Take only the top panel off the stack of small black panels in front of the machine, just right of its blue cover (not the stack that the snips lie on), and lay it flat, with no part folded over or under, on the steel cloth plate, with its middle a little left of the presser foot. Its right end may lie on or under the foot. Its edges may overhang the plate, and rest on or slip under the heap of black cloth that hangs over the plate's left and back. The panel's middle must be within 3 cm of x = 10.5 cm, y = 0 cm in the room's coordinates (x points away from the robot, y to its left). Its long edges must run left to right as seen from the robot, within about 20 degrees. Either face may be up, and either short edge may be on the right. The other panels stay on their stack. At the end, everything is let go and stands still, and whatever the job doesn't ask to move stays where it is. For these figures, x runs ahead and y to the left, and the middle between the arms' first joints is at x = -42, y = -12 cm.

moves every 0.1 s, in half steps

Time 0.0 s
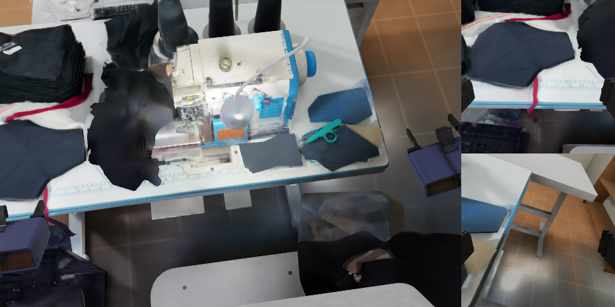C568 R610720353488539591593472524082e650706206 L402717307490560579599497514082e416706169

L519504507
R498506498 L543510512498500498500
R496506497 L570516521499500496500
R498504500 L591520528499500494500
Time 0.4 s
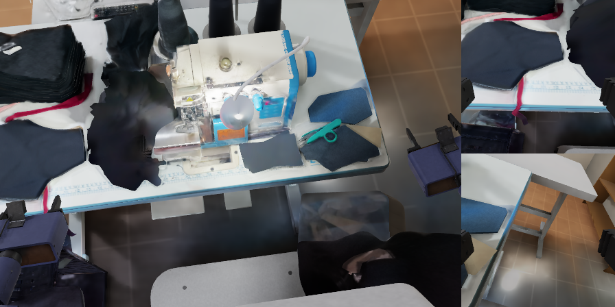C568 R609720353488539591593472524082e650706206 L411719310490560579599496515082e424707172

L609520533497500492500
R498504498 L618520536497498494500
L622522538497498494500
L622522538497500492500
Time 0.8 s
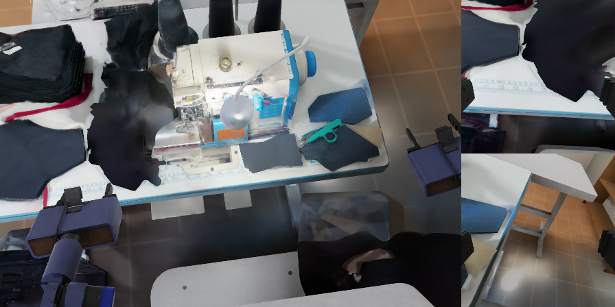C568 R609720353488539591593472524082e650706206 L436724318492562578598491517082e443707179

L622520538499500492500
L620520536499498494500
L620522536497498494500
L622520538497500494500e534498545
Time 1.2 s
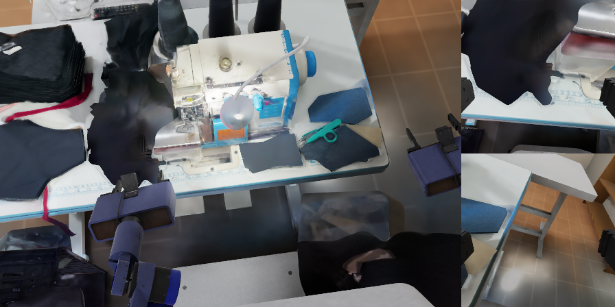C568 R609720353488539591593472524082e650706206 L461728327494563577597486519082e458704186

L620518538499500494500e515506550
L618518538499500494500
L618518538499500494500
L620518538499500494500e515504567
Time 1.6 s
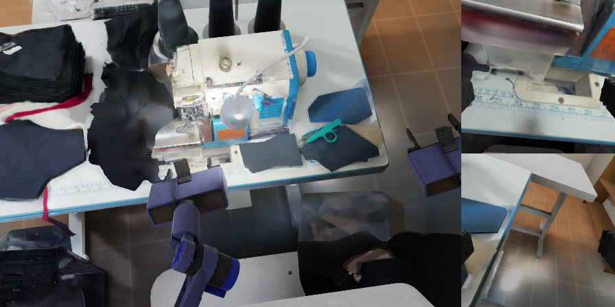C568 R609720353488539591593472524082e650706206 L487733335497564577596480521082e464703197

L607516532e496512572
L587512530500500498500
L564508521
L547504514e486508547
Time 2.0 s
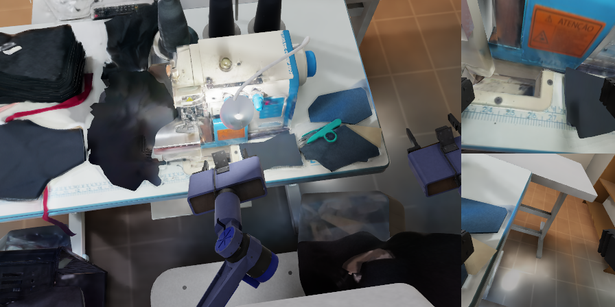C568 R609720353488539591593472524082e650706206 L503735341498564577595477522082e465704208

L524504505e477512535
L504502503
hold
L503502496
L503502496
L504502499
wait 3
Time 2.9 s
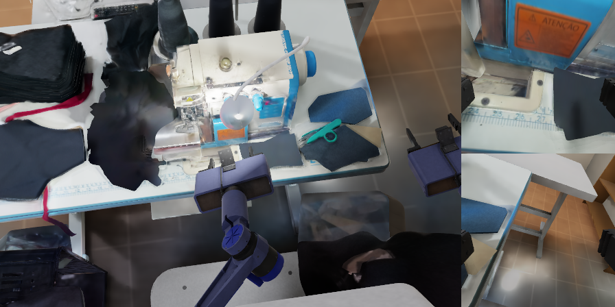C568 R609720353488539591593472524082e650706206 L505735341498564577595477521082e463705212

L513514510500500502460
L524526519499498504460
L533534527501498506460e488502559
L540540534503500506470e484502573
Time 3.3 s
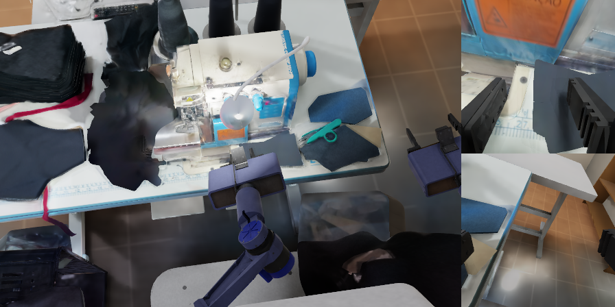C568 R609720353488539591593472524082e650706206 L512742345495564577595480522034e463705219

L523536527503500506484
L510528513500500502493
L505514505
L502504502e477506523
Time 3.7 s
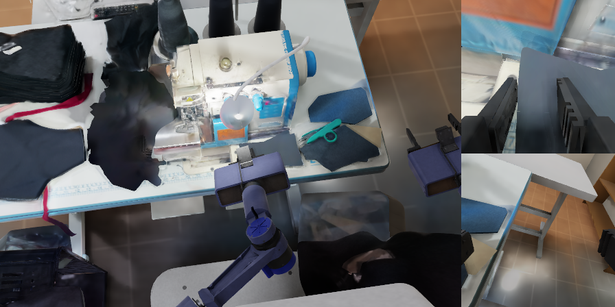C568 R609720353488539591593472524082e650706206 L514747348495564577596482522024e462705225

Le477508521
hold
hold
hold
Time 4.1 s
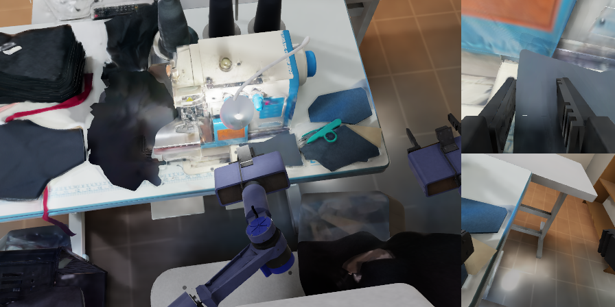C568 R609720353488539591593472524082e650706206 L513747348494564577596482522024e459706227

hold
hold
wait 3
L500498500500500500477
L500500500500500500477
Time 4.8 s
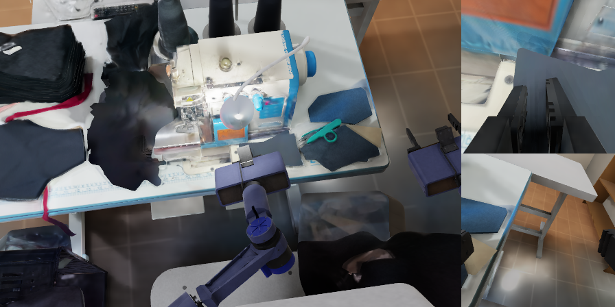C568 R609720353488539591593472524082e650706206 L513747348494564577596482522009e459706227

L500500500500500500490
L500500498500500500493
L500500500502500500493
L500500500500500500493
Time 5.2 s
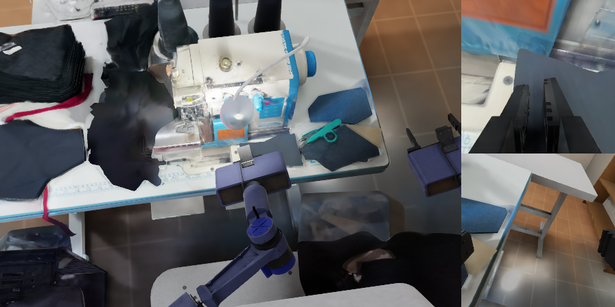C568 R609720353488539591593472524082e650706206 L514747348494564577596482522008e459706227

hold
hold
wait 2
L500498500500500500514
hold
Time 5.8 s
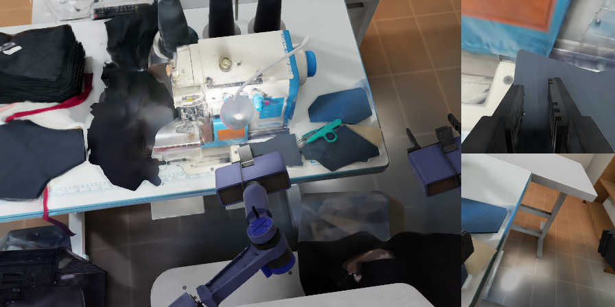C568 R609720353488539591593472524082e650706206 L514747348495564577596482522017e459706227

L500500500500500500496
L500500500500500500489e491502509
L500498500500500500495e491502509
hold
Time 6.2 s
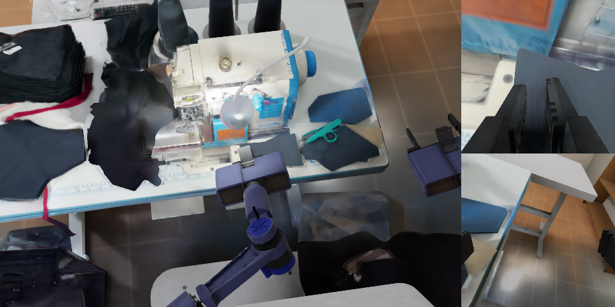C568 R609720353488539591593472524082e650706206 L514747348495564577596482522011e458706228

hold
hold
hold
hold
hold
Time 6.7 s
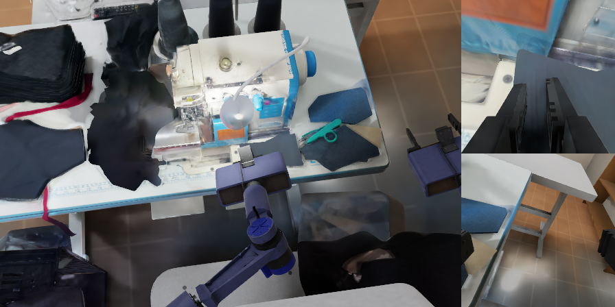C568 R609720353488539591593472524082e650706206 L514747348495564577596482522011e458706228

hold
L500500500500500500489
L500500500500500500489
L500500500500500500494
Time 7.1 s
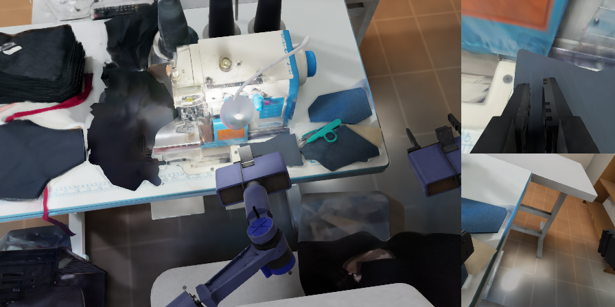C568 R609720353488539591593472524082e650706206 L514747348495564577596482522007e458706228

L500500500500500500494
L500500500500500500494
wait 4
L500494500
L500486500
L492488499
L484492496e475508509
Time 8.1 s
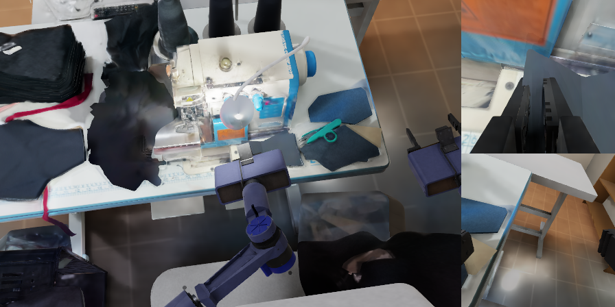C568 R609720353488539591593472524082e650706206 L513744348495564577596481522007e458706228

L482502496e468510510
L480512497
L488512498
L494510499
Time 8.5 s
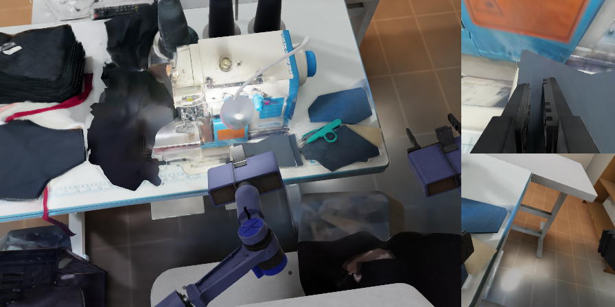C568 R609720353488539591593472524082e650706206 L510746347494564577596482522007e453708229

L498506500
L498502500e491502507
Le491502507
hold
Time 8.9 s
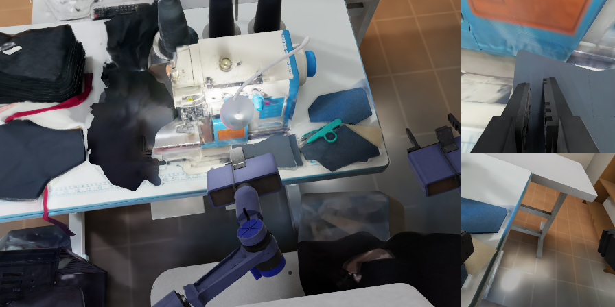C568 R609720353488539591593472524082e650706206 L510747347495564577596482522007e452708229

hold
hold
L500500498500500502514
L500500500500500500505
hold
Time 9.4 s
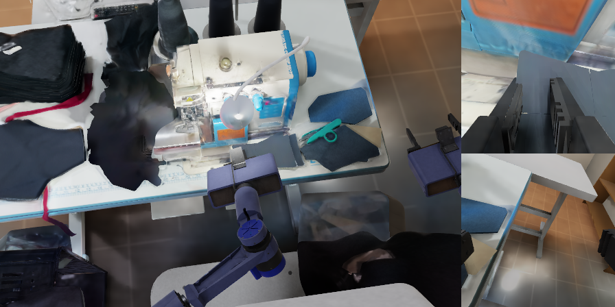C568 R609720353488539591593472524082e650706206 L509747347494564577596482522015e452708229

hold
hold
hold
hold
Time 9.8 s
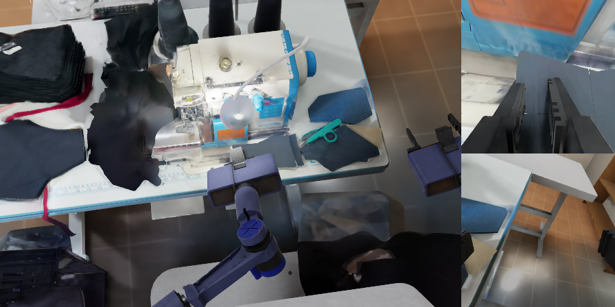C568 R609720353488539591593472524082e650706206 L510747347494564577596482522013e452708229

L500506500
L500512500
L500508500
hold
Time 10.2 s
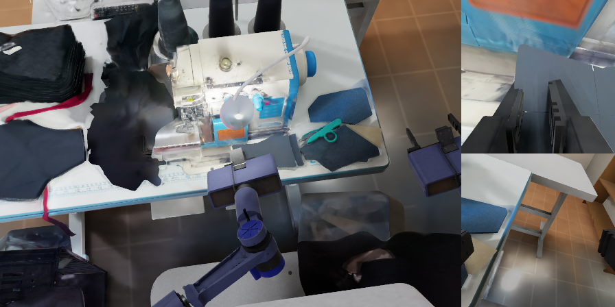C568 R609720353488539591593472524082e650706206 L510748347495564577596482522013e452708229

hold
hold
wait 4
L500498500500500500487
L500500500500500502487
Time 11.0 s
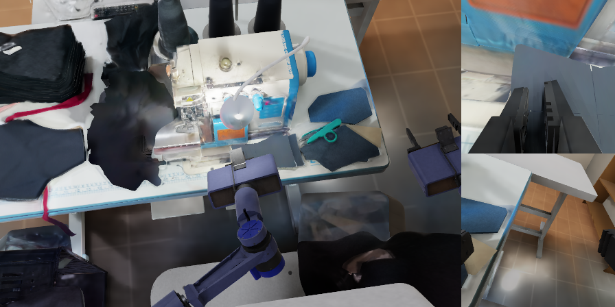C568 R609720353488539591593472524082e650706206 L510748347495564577596482522008e452708229

L500500500500500502493
L500500500500500500493
L500500500500500500493
hold
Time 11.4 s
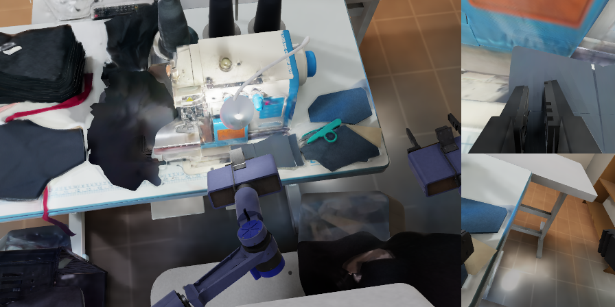C568 R609720353488539591593472524082e650706206 L509748347494564577596482522008e452708230

hold
L500484498
L501468496
L501448496500502500493
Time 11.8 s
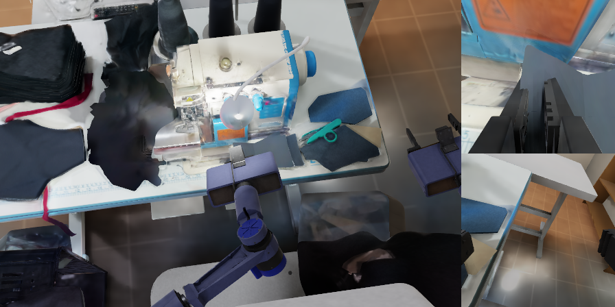C568 R609720353488539591593472524082e650706206 L509743347494564577596483522008e452708230

L502434498500504500493
L504430499500504498493e494498513
L502426500500506498493e493498519
L502440502
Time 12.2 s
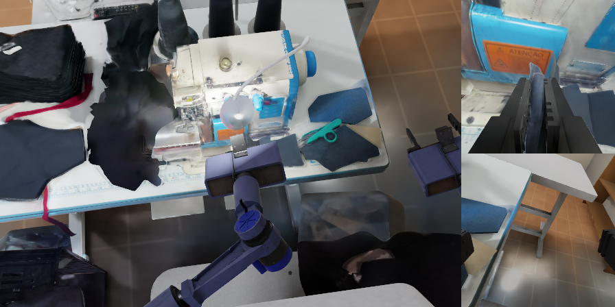C568 R609720353488539591593472524082e650706206 L510728346497564577597482518008e452708232

L502456500500502500493
L500478500
L500494500e493502507
Le491502507
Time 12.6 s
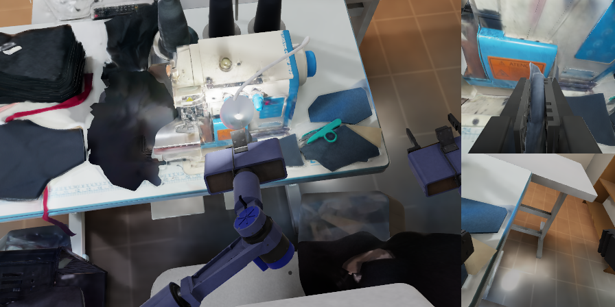C568 R609720353488539591593472524082e650706206 L510724346498564577597482517008e453707233

hold
hold
hold
L484494498500506498493
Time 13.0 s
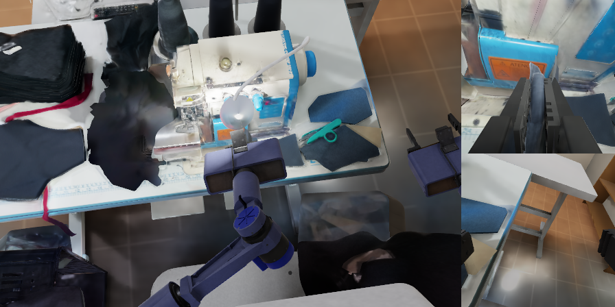C568 R609720353488539591593472524082e650706206 L510723346499564577597482516008e451708233

L468488496500510498493
L450486495500512498493
L442484494500514498493
L436492497500512498493
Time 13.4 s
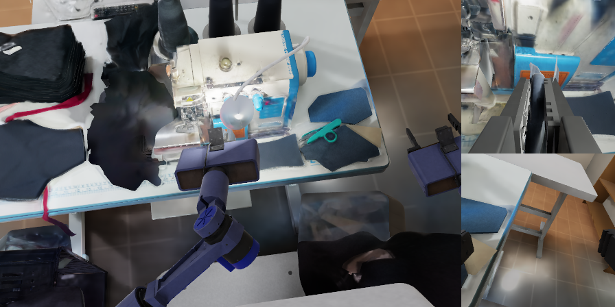C568 R609720353488539591593472524082e650706206 L499720346507563577598481507008e441711231

L435500501500510498493
L435504503500510500493
L435504503500510500493
L437506504500508500493
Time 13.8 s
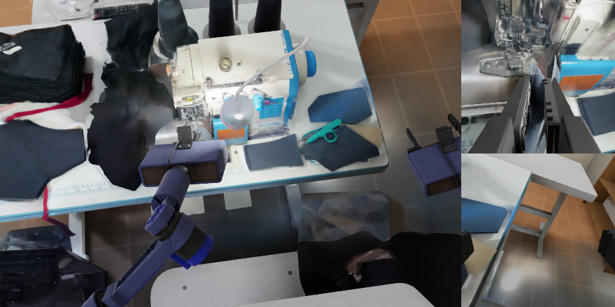C568 R609720353488539591593472524082e650706206 L485720346514563576598480499008e428714228

L437510502500508500493
L443512502500506500493
L447516503500504500493
L451516504
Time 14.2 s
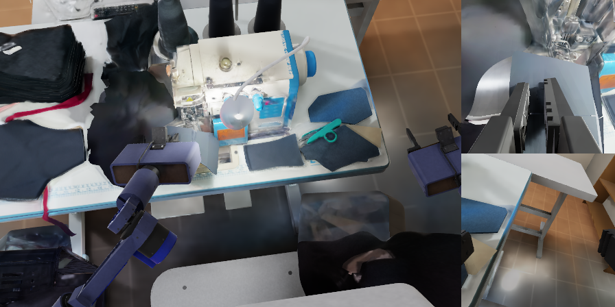C568 R609720353488539591593472524082e650706206 L473723347517563576598480495008e417715226

L451514504500504500493
L453512502
L453510502
L455508502
